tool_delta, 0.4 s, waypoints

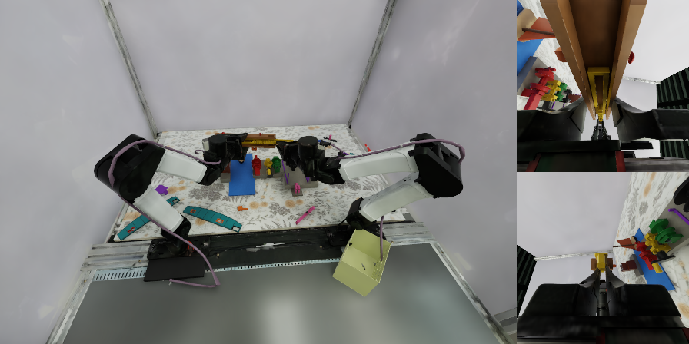R 84 485 670, -25 15 96, 6 99 -14, 10. L -55 500 714, 26 12 96, -7 -99 14, 48. Camera 707, 0 69 73, 100 0 0

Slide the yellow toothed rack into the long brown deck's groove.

R485500509500500500496 L500501500500500500457
